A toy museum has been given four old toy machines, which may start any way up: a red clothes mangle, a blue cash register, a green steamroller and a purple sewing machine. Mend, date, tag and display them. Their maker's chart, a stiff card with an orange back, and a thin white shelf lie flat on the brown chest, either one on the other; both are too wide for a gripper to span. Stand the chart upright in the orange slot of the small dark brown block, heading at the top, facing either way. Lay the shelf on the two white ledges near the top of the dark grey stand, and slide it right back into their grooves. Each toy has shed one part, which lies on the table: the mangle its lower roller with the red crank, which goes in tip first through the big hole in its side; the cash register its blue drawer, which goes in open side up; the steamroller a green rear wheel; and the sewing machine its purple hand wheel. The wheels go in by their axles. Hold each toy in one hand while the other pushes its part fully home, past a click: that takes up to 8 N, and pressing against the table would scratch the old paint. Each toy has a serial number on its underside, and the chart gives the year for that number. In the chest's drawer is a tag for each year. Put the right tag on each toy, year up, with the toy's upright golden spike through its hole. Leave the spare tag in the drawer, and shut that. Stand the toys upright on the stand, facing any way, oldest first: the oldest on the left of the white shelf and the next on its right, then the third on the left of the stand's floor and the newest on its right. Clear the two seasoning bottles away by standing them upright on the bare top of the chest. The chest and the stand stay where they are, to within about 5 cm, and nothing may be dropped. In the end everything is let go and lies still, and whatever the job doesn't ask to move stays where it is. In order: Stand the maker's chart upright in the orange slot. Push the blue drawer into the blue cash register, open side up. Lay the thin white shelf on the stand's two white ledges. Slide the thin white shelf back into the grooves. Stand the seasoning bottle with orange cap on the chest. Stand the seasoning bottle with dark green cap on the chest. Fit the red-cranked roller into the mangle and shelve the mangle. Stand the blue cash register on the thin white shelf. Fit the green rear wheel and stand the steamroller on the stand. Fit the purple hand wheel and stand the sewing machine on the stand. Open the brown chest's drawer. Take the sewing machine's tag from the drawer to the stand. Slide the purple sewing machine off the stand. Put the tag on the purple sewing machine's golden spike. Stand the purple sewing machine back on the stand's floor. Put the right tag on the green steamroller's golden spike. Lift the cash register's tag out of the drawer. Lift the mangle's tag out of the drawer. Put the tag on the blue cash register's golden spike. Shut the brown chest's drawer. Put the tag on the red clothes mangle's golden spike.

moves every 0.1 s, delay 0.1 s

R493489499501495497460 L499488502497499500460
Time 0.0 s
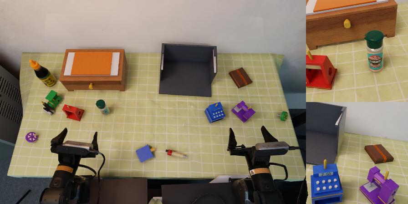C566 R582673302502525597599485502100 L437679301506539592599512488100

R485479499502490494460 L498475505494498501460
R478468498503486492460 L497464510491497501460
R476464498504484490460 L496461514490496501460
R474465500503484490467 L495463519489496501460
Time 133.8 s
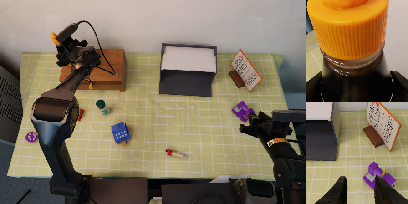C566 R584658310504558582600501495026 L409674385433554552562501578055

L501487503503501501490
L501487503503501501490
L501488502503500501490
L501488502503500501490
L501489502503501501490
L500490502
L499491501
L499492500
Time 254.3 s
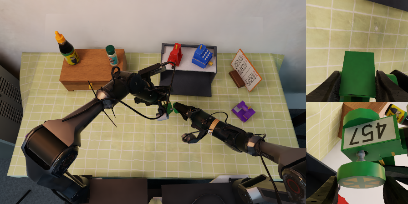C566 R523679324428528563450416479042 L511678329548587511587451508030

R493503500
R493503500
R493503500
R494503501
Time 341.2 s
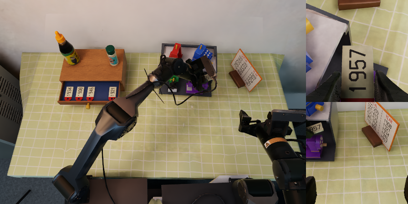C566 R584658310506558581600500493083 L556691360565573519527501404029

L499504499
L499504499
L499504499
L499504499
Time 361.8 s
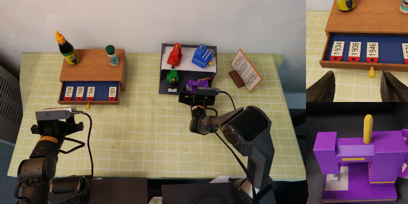C566 R549708358509549587599500490098 L429657311491556582600505507041

R499512506
R499511504
R499509501
R499508499498499499460
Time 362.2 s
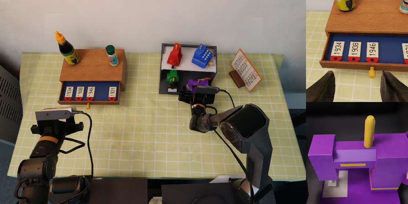C566 R549709360509549587599500490098 L429657311491556582600505507041

R499508499498499499460
R498508499498499499460
R498508499498499499460
R499508499498499499460
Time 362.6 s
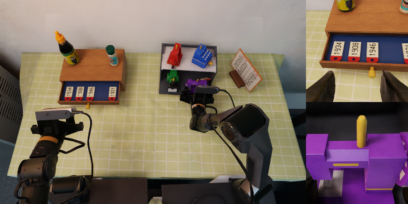C566 R549709360509548587599500490080 L429657311491556582600505507041

R499507498498500500460
R499507498
R499507498
R499506498
R500507497
R500506497
R500506497
R500506498
R500506497
R500504495
R500501492
R500501488
R500502485
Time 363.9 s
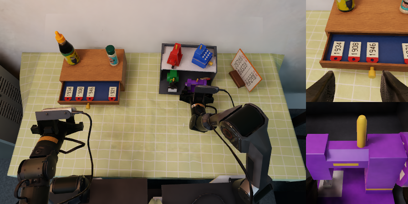C566 R549709360509548587599500490080 L429657311491556582600505507041

R500502482
R500502481
R501501480
R502501480
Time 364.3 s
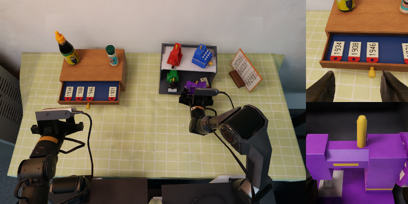C566 R548709357508548587600500491080 L429657311491556582600505507041

R502501481
R503501483
R503501485
R503501486
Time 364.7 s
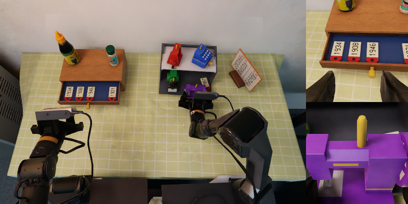C566 R547709353508548587600500491080 L429657311491556582600505507041

R503501485
R503501486
R503500489
R504500491
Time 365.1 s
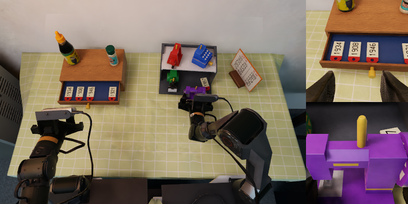C566 R547709351508548587600500491080 L429657311491556582600505507041

R504500492
R504500493
R504500494
R504500494
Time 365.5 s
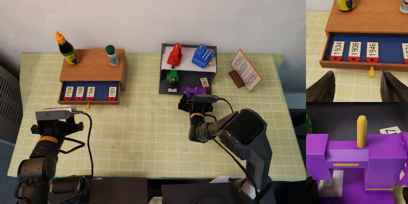C566 R547709350508548587600500491080 L429657311491556582600505507041

R504500495
R503500497
R502500499
hold
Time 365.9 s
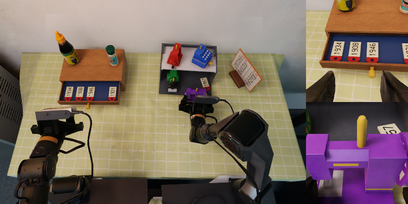C566 R547709349508549587600500491080 L429657311491556582600505507041

hold
hold
R500501493
R499501486
R497501482
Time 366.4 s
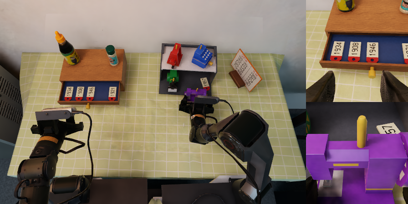C566 R548709348509549587600500490080 L429657311491556582600505507041

R495501481499500500490
R491500482
R486494487502501500490
R483495488502501500490
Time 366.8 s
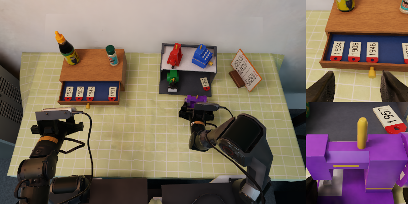C566 R547711340510553585599500488081 L429657311491556582600505507041

R482495489502502500490
R481495490
R480495491502501500490
R484495496
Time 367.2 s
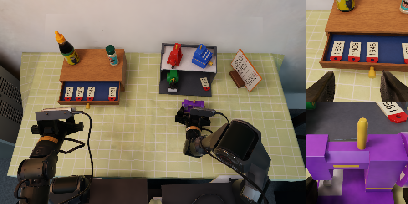C566 R543711335513553584599500485080 L429657311491556582600505507041

R486496498
R486496499502500500490
R486496498
R486496499
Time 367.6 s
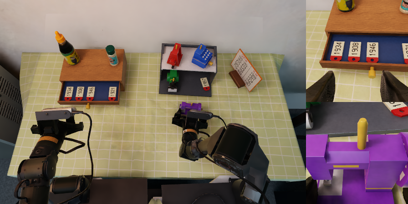C566 R541711332514554583599500483080 L429657311491556582600505507041

R487496499502500500490
R486496498
R486497498
R488497500
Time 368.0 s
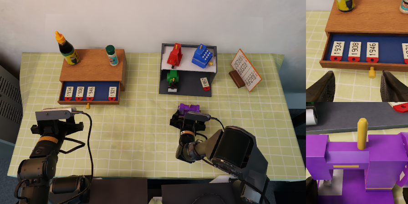C566 R539711331515554583598500482080 L429657311491556582600505507041

R490496502
R492497503
R492497504
R492496504
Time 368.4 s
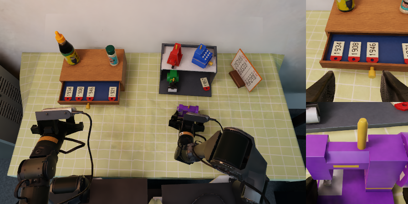C566 R538711330516554583598500482080 L429657311491556582600505507041

R492496504
R493497504
R496497503
R498497503
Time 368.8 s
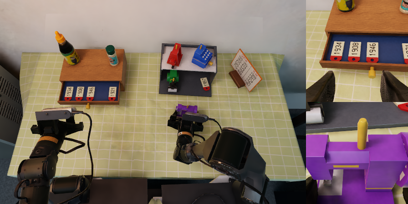C566 R537711330515554583598500482080 L429657311491556582600505507041

R498497502
R499497502
R499497502
R500497501
R500497501
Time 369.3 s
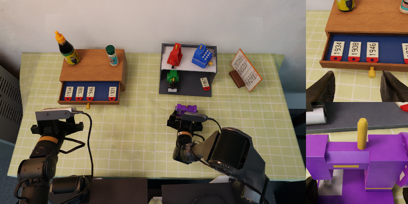C566 R536711330514553583599500483080 L429657311491556582600505507041

R501498501
R501498501
R501498501
hold
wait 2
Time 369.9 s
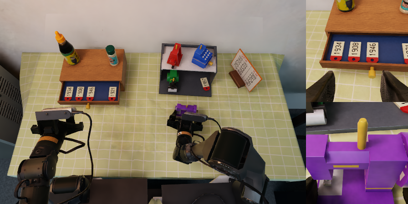C566 R536710331515553584599499483080 L429657311491556582600505507041

hold
R500502500
R500505500
R500505500
R500504500
R500503500
R501503499
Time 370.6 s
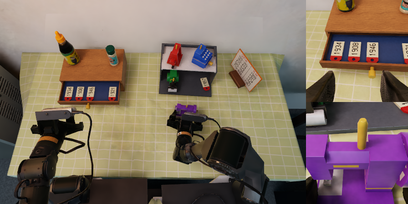C566 R536711331514552584599500483080 L429657311491556582600505507041

R501503499499501500519
R500503499499501500519
R500503499499500500516
R501504499
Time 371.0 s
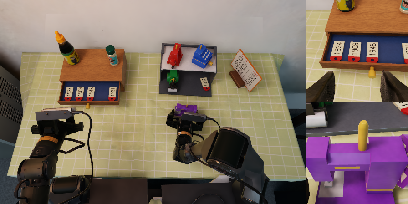C566 R536710331514552584599500483097 L429657311491556582600505507041

R501504498
R501504498
R501503498
R501503499
R500502499
R500502499
hold
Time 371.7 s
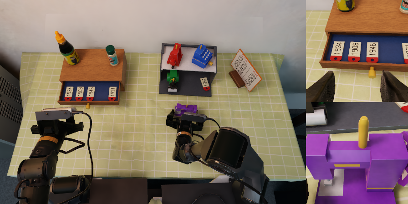C566 R536711331514552584599500483098 L429657311491556582600505507041

hold
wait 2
R499494489
R497487478
R496476474499499503500
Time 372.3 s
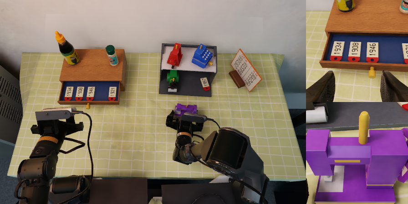C566 R535711329514553584599500484098 L429657311491556582600505507041

R496467475499499506500
R496460484498495511460
R494458490497492515460
R488461500497488517460
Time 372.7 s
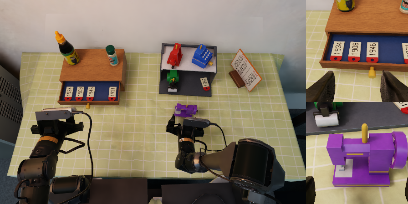C566 R533701322506555583599508488075 L429657311491556582600505507041

R483464508498486518476
R475469516499484517489
R470472521499484516500
R471476526498483514500
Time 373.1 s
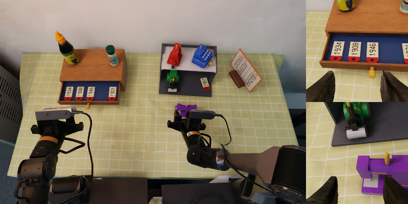C566 R528691325483557581596526501042 L429657311491556582600505507041

R473475531498483512500
R488479533497484505500
R503484534496486499500
R520490530495490494500
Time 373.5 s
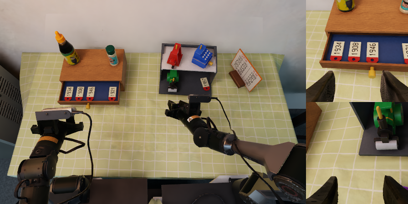C566 R523687334465559573592537515042 L429657311491556582600505507041

R529493526494494491500
R534494522495496490500
R536494519495496490500
R539493517495497491500
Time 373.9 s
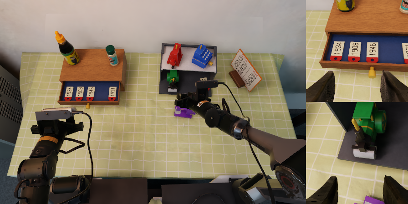C566 R533688342466569565594529519042 L429657311491556582600505507041

R540492515495497490500
R540492512496497490500
R541493511495498490500
R540499513495499489500
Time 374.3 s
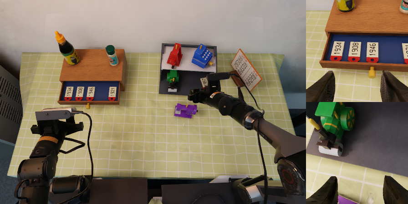C566 R546689346473577557596520519042 L429657311491556582600505507041

R538504515495500489500
R533514519495500488500
R527520521494501489500
R517514517496501492500
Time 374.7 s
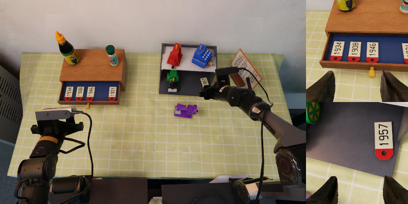C566 R558693349482584551598509519042 L429657311491556582600505507041

R512512516498501494500
R509511516499501495500
R508511517500500496500
R507508516500501497500
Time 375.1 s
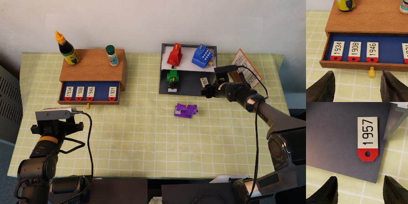C566 R563699353489588546598502518042 L429657311491556582600505507041

R505503513
R502500512
R501501511
R500501512503500500500
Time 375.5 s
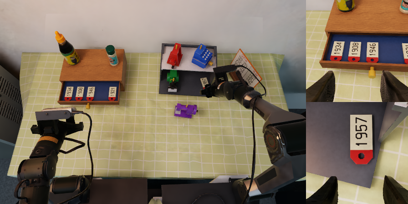C566 R564703355492589544598500518042 L429657311491556582600505507041

R500501513504500500500
R500500514504500500500
R499500514504501501500
R499497512504501501500
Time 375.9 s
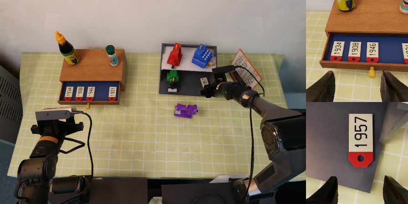C566 R564706356492590544598500518042 L429657311491556582600505507041

R499495510504501501500
R500493509504500501500
R500493509503500501500
R499493508503500501500
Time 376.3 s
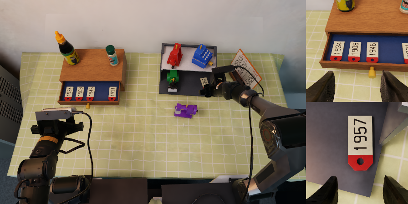C566 R564706357492589544598499518042 L429657311491556582600505507041

R499493508503501501500
R500495506
R500496505
R500497503
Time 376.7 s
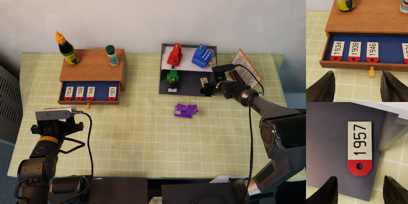C566 R564705358492588546598500518042 L429657311491556582600505507041

R500498501
hold
hold
R499507506
R498514511
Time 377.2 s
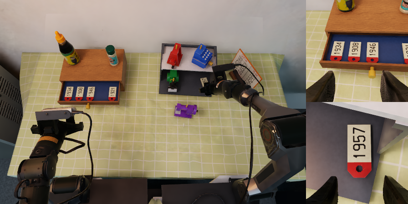C566 R564705359492588547598500518042 L429657311491556582600505507041

R498514511
R499515508
R499513506
R499513506
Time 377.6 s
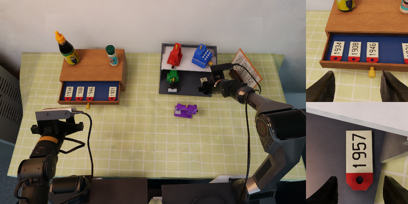C566 R564709362492588547598500517042 L429657311491556582600505507041

R499511505
R499509504
R499509503
R500510502
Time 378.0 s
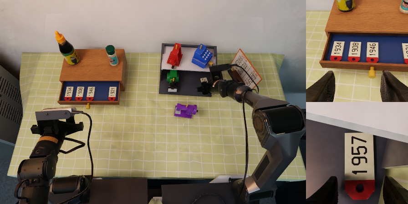C566 R563713363492588547599500517042 L429657311491556582600505507041

R500510502
R500508501
R500505500
R500503499
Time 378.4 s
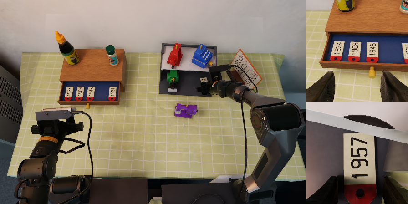C566 R563715364492588547599501516042 L429657311491556582600505507041

R500503499499500499460
R500504499499500499460
R500504498499499499471
R499504497499499499471
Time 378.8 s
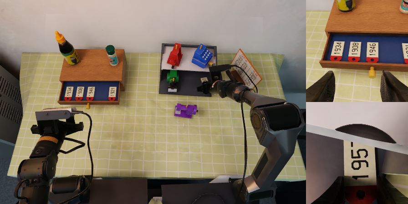C566 R564715365492588548599500516029 L429657311491556582600505507041

R499503497499499499471
R500503497
R500503497
R500503498
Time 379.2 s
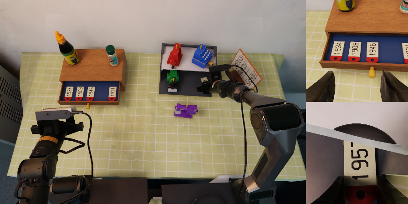C566 R564715365492587548599500516029 L429657311491556582600505507041

R500503498
R501503498
R501503498
R501503498
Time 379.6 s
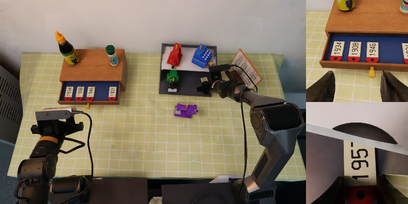C566 R564715365492587548599500516029 L429657311491556582600505507041

R500502498
R500502498
R500502498
R500502498
R500502498
R501502498
R501502499
R500502499
hold
hold
R501501499
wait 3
R500491499
R500480498
R501471495499497499490
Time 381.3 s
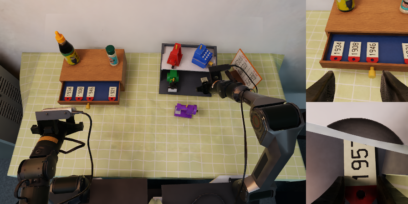C566 R564715365493588548599500516029 L429657311491556582600505507041

R502462493499495498490
R502456490501490498490
R502452489503486499490
R500452485504482500490
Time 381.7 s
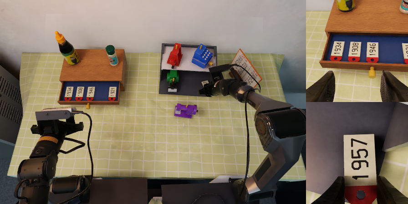C566 R564709358492592539597498525029 L429657311491556582600505507041

R498455481503480501490
R494458480504479502490
R492459481506479503490
R490461482507478504490
